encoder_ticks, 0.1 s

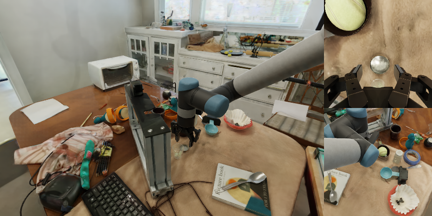R joints -182 -51 94 -133 -90 74, 657 111 48, 0 0 -100, -97 -23 0, 58. Camera 295 576 579, 63 -58 -51, -68 -73 -2
-23,1464,3123,531,1024,2894,58

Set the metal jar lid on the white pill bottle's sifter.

-23,1489,3129,505,1024,2895,58
